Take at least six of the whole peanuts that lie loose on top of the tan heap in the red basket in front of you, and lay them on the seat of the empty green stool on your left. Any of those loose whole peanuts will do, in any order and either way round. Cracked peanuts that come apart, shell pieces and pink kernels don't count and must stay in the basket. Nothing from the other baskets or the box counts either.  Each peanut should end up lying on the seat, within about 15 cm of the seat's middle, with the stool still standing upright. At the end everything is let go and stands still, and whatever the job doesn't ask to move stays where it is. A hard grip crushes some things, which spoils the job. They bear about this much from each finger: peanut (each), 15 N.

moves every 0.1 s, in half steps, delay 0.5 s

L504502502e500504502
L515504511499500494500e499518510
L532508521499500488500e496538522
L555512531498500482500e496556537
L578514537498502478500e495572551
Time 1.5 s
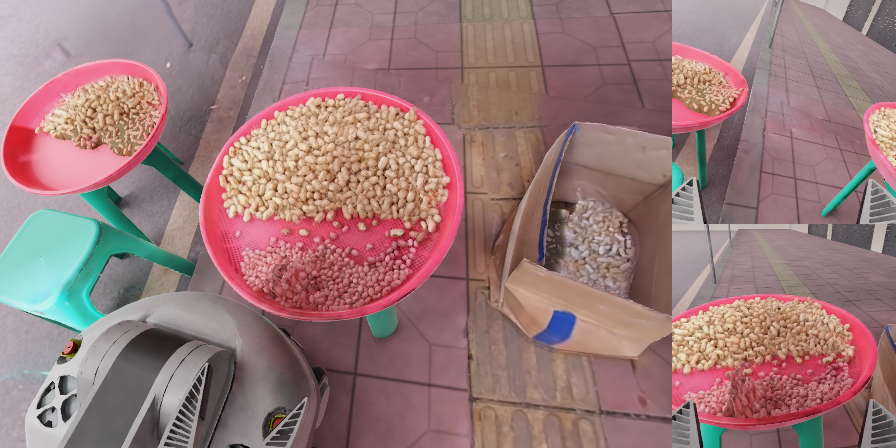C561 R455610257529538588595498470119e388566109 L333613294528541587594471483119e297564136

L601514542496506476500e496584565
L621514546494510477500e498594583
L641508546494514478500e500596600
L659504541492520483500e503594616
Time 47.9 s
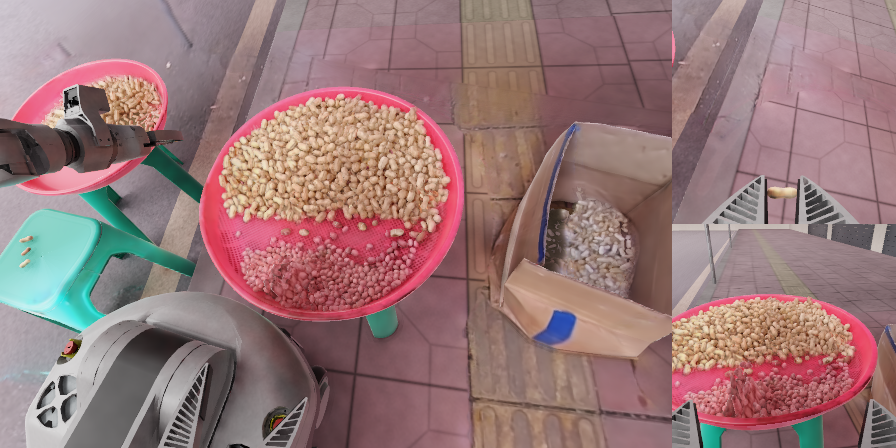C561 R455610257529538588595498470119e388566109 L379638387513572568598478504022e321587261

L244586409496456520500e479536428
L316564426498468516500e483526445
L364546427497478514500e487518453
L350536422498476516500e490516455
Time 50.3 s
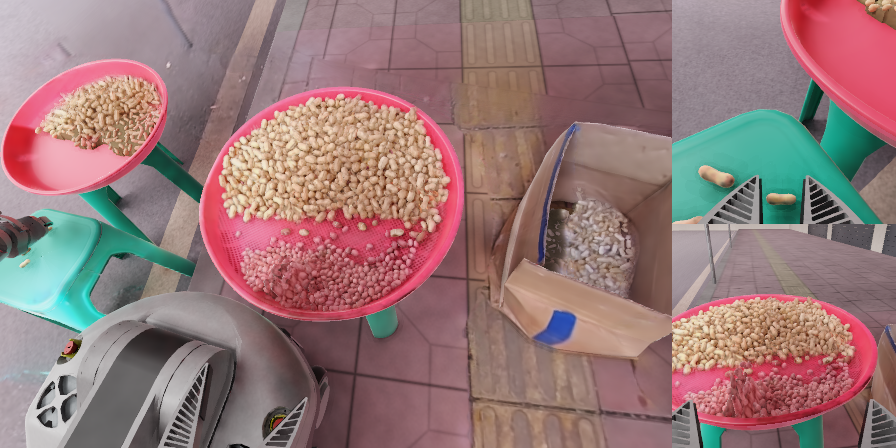C561 R455610257529538588595498470119e388566109 L271677361451570553573500568030e311605231

L504500500
hold
hold
L517494514502504500500e502498504
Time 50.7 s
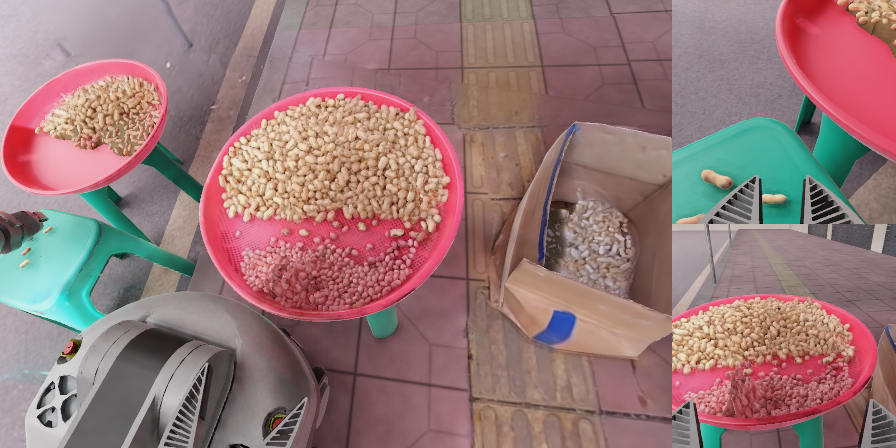C561 R455610257529538588595498470119e388566109 L274670360451569553573500568030e313605231

L563472552508518499500e501496514
L626442598516536498500e503492526
L687414626522550498500e504488536
L744394633526564497500e504484544
L794382612528576499500e505480548
L829382572526582501500e507478548
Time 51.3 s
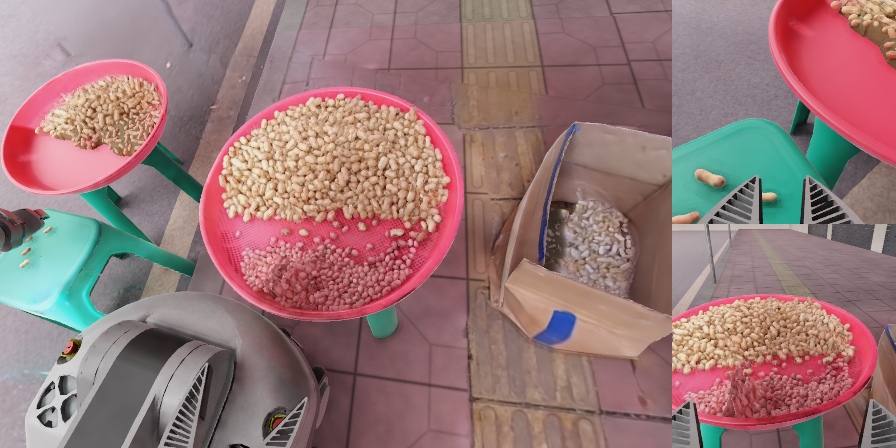C561 R455610257529538588595498470119e388566109 L279668363453569555575499566030e314605231

L696432529514548503500e503486530
L699440498512550503500e505484530
L781436460515572505500e508480535
L701456464510552503500e506486523
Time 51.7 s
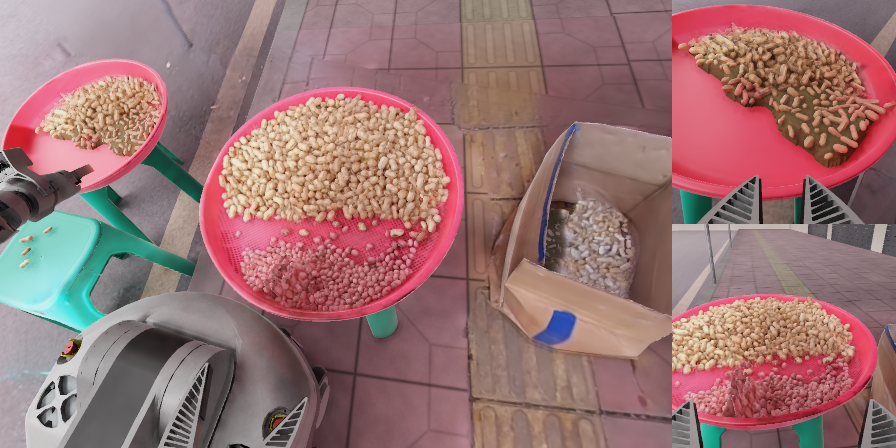C561 R455610257529538588595498470119e388566109 L323649387482559579595489530030e315602238

L667476441509548507500e502486522
L721486394509564509500e507484525
L733498360505572510500e509482529
L664512373503556512500e506484523
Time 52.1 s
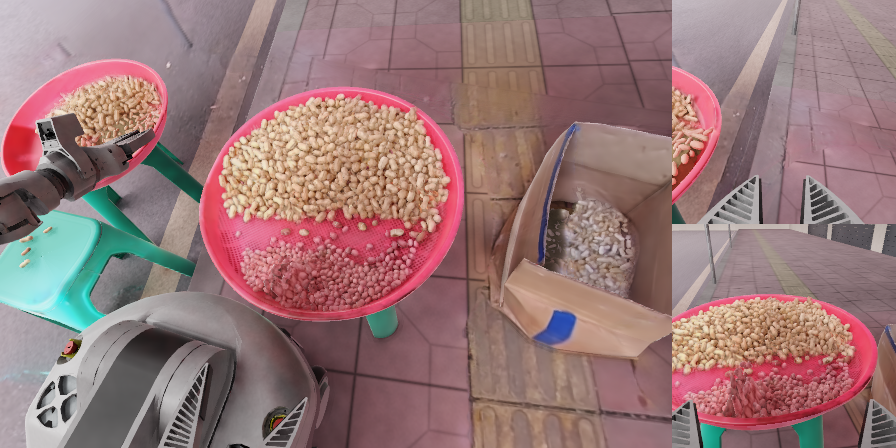C561 R455610257529538588595498470119e388566109 L377633390520548585598489484030e317599245

L610518397503542510500e504488518
L560516436501524506500e501492510
L518508478500508504500e501496506
L504502498
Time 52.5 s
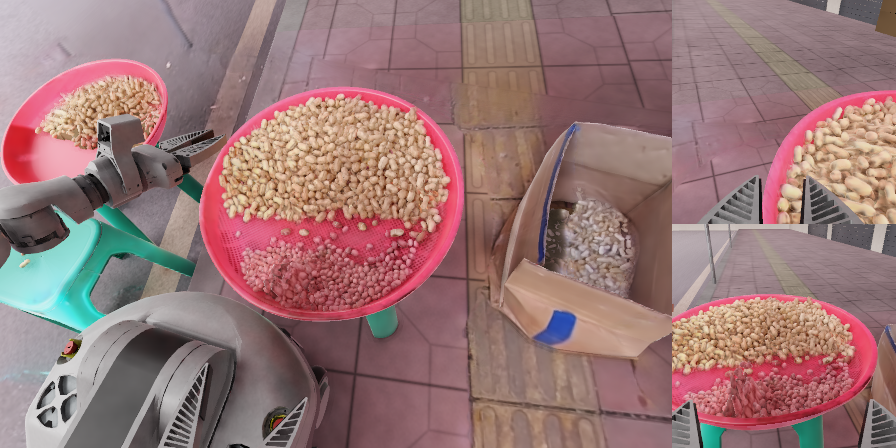C561 R455610257529538588595498470119e388566109 L423627372553544572582495443030e319596250

hold
hold
hold
hold
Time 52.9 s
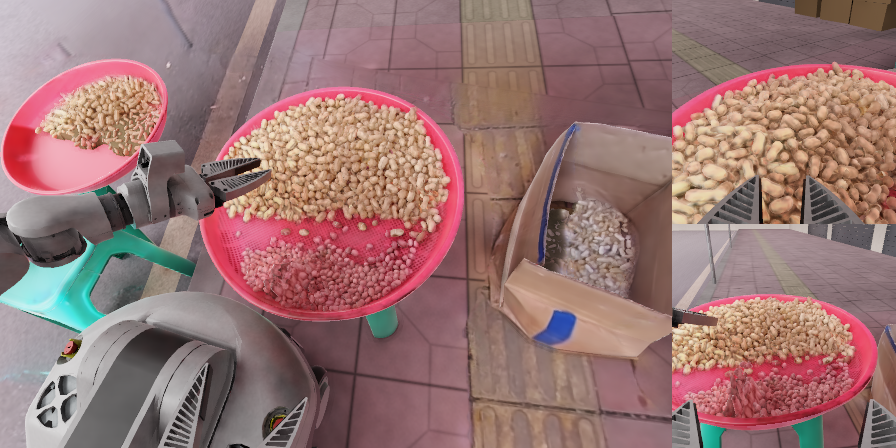C561 R455610257529538588595498470119e388566109 L443630354567547557565499424030e320594253

hold
hold
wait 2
L517512512
L530522523
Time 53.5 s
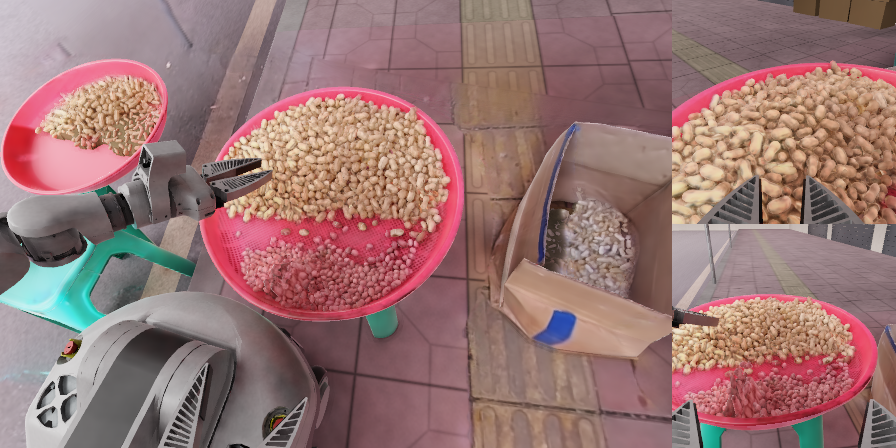C561 R455610257529538588595498470119e388566109 L444630354567547557565500424030e320593254

L535518527
L529510525
L524506520
L517502514
L515502513
L513502511
L511500509
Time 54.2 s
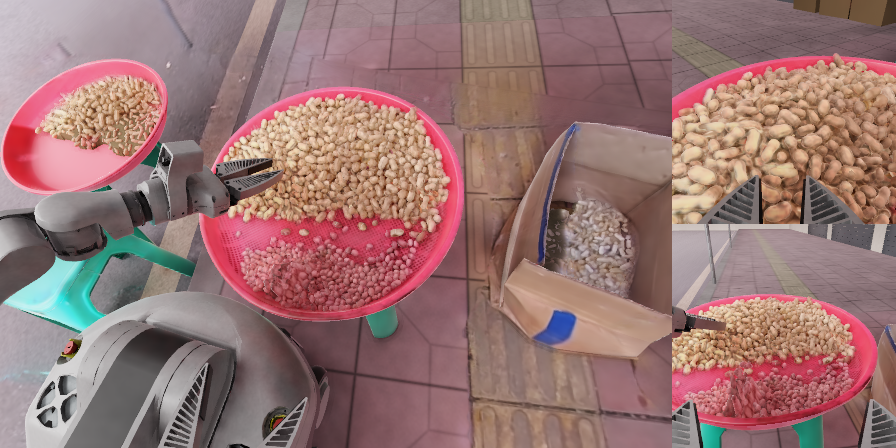C561 R455610257529538588595498470119e388566109 L448635357567548557565499424030e324591256

L511500509
L511500509
L511500507
L509502507
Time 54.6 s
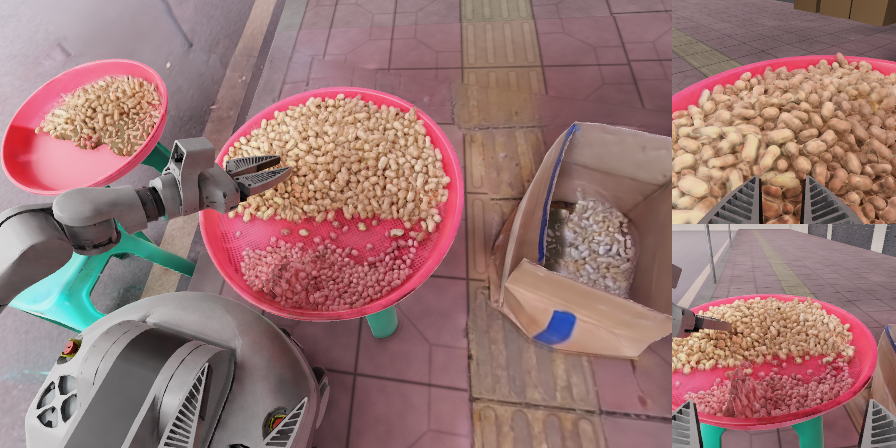C561 R455610257529538588595498470119e388566109 L451637360567548557565499424030e327588259

L507502505
hold
hold
hold
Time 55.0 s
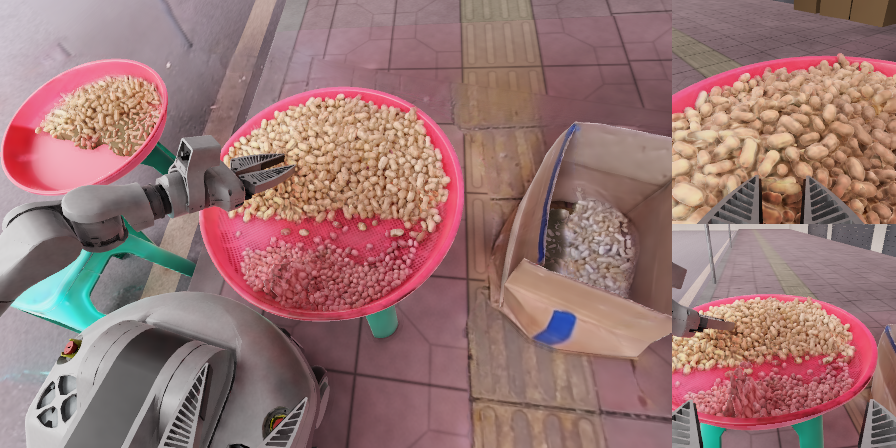C561 R455610257529538588595498470119e388566109 L453637361567548557565499424030e329586260

hold
L504498500
L506494501
L506498501
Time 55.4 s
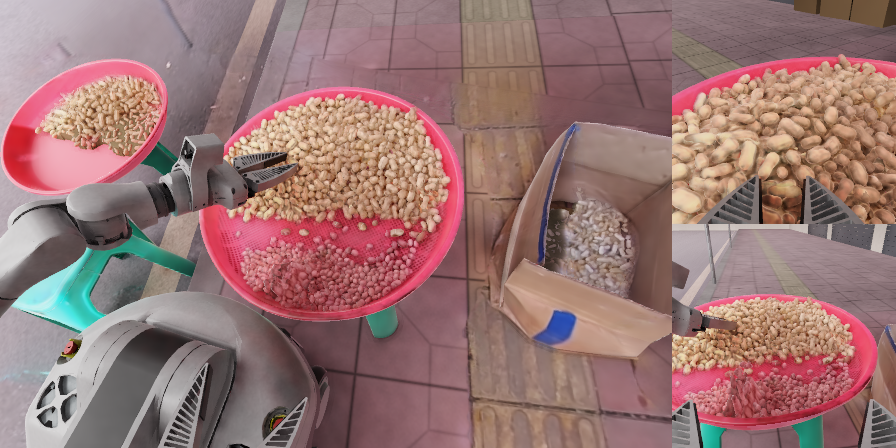C561 R455610257529538588595498470119e388566109 L454638362567547557565499424030e330585261

L504502502
hold
hold
hold
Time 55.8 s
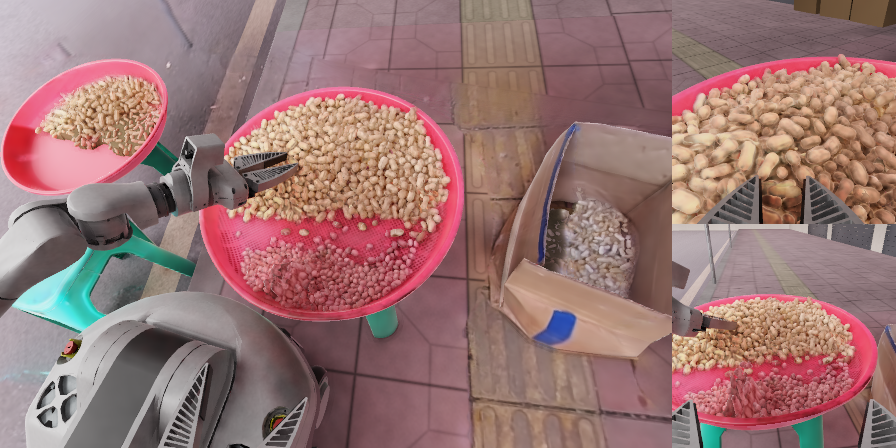C561 R455610257529538588595498470119e388566109 L454638362567547557565500424030e330585261

hold
L500500500500500500491
L500500500500500500491
L500500500500500500495
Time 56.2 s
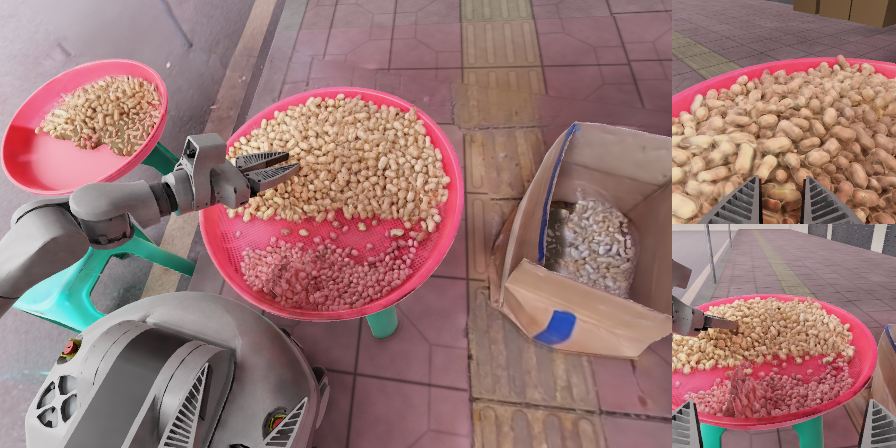C561 R455610257529538588595498470119e388566109 L455638363567547557565500424030e331585261

hold
hold
hold
L500496500
L500492500
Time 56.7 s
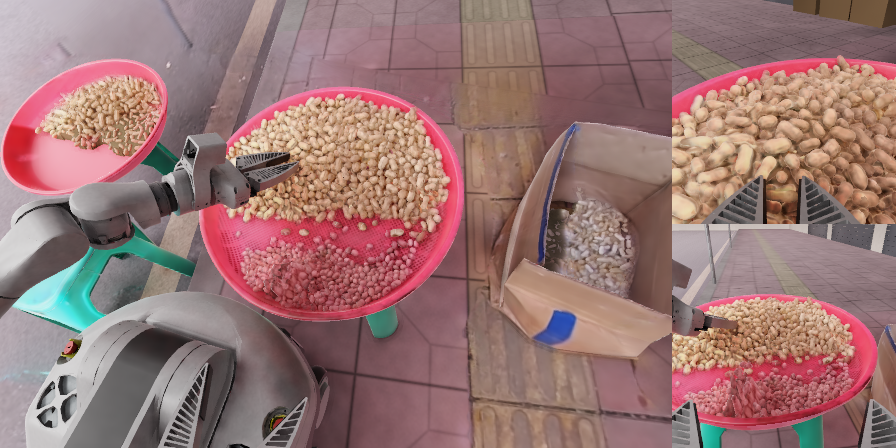C561 R455610257529538588595498470119e388566109 L455637363567547557565500424024e331585261

L498482500
L496472500
L468448499
L440428498
L453454497
L481488496
L498502496
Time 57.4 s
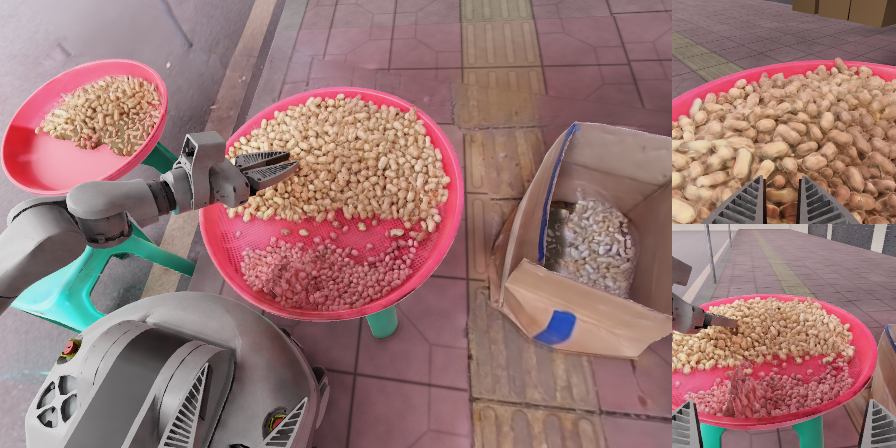C561 R455610257529538588595498470119e388566109 L455635362567547557564500423024e330585261

hold
hold
L491498507498496498500e496504496
L461494534497484494500e493510489
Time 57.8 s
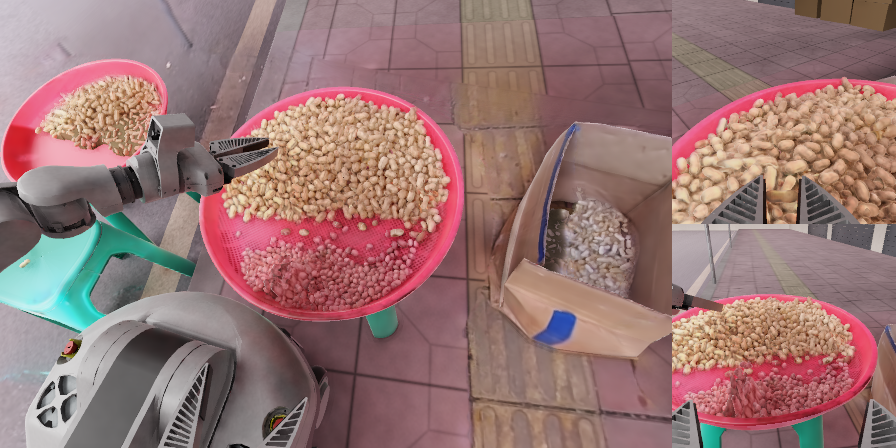C561 R455610257529538588595498470119e388566109 L448625363567547557565501424024e325587260

L415494571497468488500e490522477
L365502596495452486500e484532463
L311520605492440485500e483538453
L256548598488428485500e480544442
L204584571483418490500e479546432
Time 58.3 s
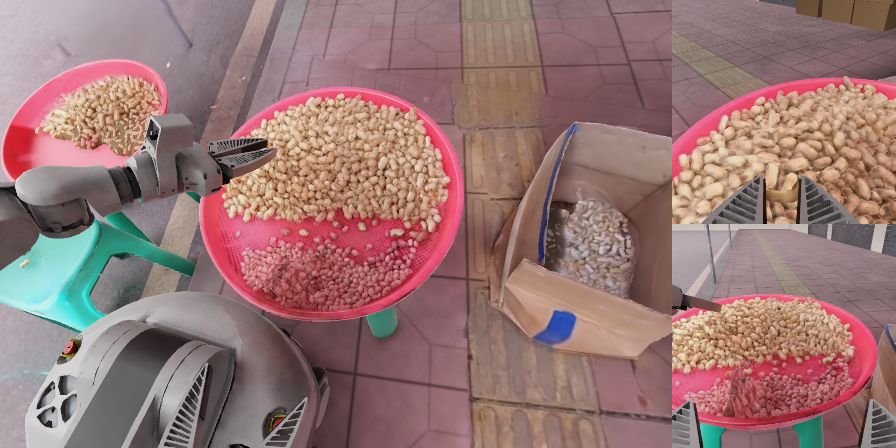C561 R455610257529538588595498470119e388566109 L446625364566547558567499425024e324588260

L165614529479414494500e480546424
L297578500488450497500e487528451
L288590467484448500500e489526447
L200618429478428502500e485530433
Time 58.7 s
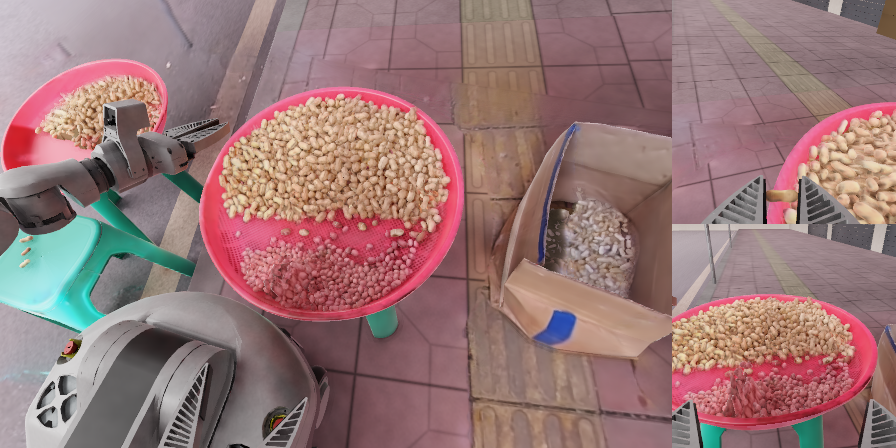C561 R455610257529538588595498470119e388566109 L412627385545545577589489455024e321593253

L283590437484450504500e489522449
L312588408482456504500e491518449
L258598369478440506500e490518441
L327572398484458506500e492512457
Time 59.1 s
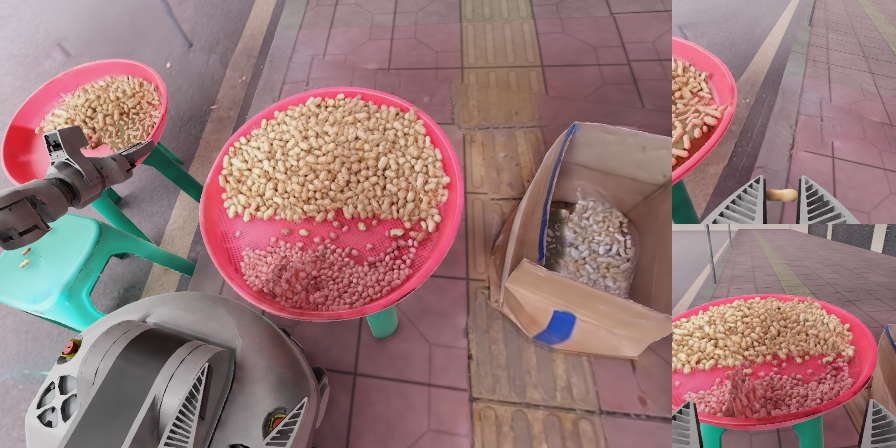C561 R455610257529538588595498470119e388566109 L357645391506553584599484503024e317601241

L378556404486468503500e494510462
L365552393486466505500e494508464
L388542409488472505500e495506468
L462516462496488502500e499502488
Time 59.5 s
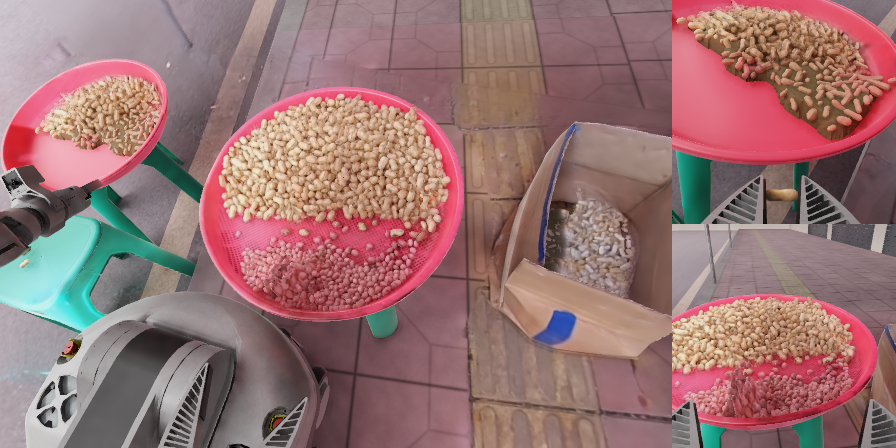C561 R455610257529538588595498470119e388566109 L308664375472564572589490544024e315605231

L491500491
hold
hold
hold
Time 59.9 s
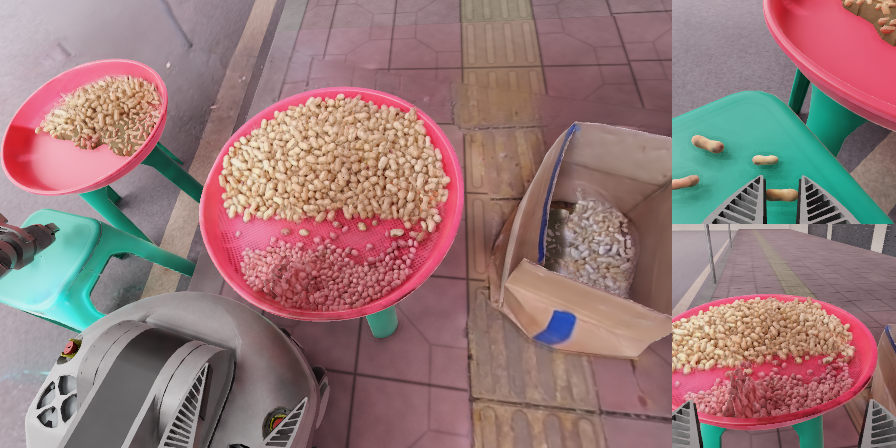C561 R455610257529538588595498470119e388566109 L278677354453569555575499566024e313607223

hold
L500494502500500500512
L500490502500500500512
L504482500500500500508
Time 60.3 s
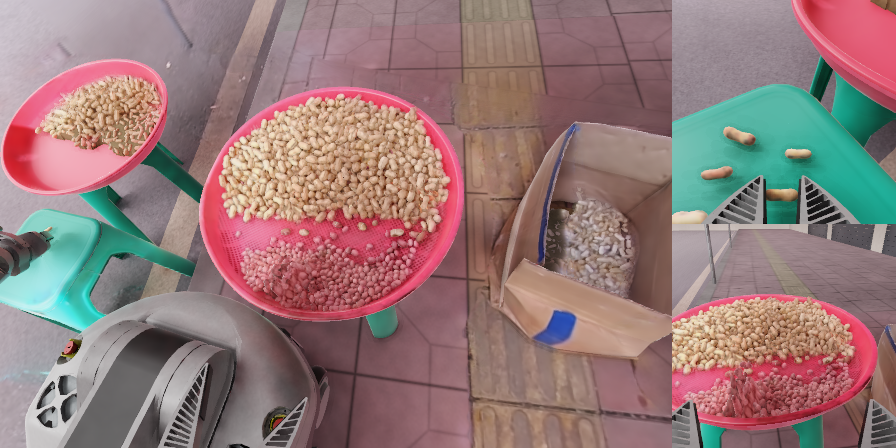C561 R455610257529538588595498470119e388566109 L275678351451569552573500568024e313607221

L510474499
L532460501
L548448499
L557438502
L554436501
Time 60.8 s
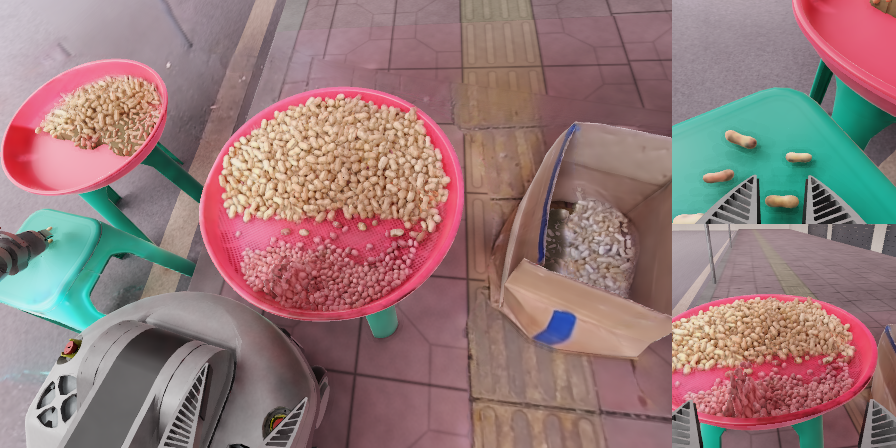C561 R455610257529538588595498470119e388566109 L274676351450569553573500569034e314607221

L554436501
L552438501
L530462501
L510486501
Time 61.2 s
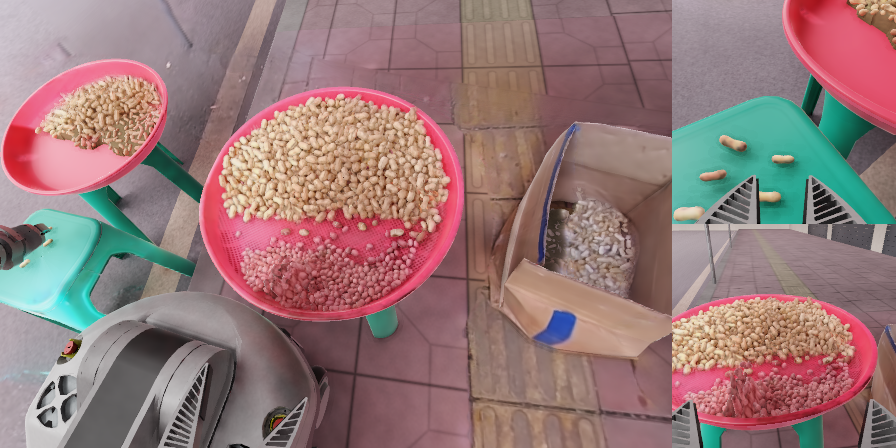C561 R455610257529538588595498470119e388566109 L281668351451569553573500569034e318607221

hold
hold
L496498498
L496498498
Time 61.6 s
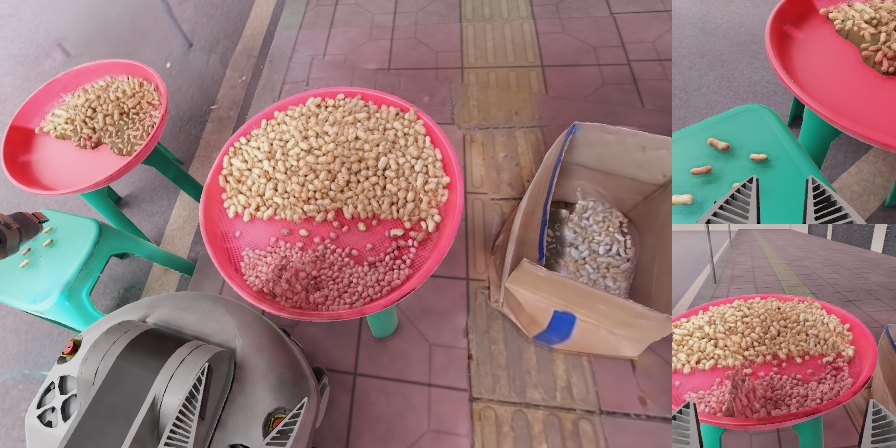C561 R455610257529538588595498470119e388566109 L291656351451569553573500568034e324606223

hold
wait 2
L526496516500506498500e503498510
L598482557505520493500e509492527
L699462605511538487500e517484553
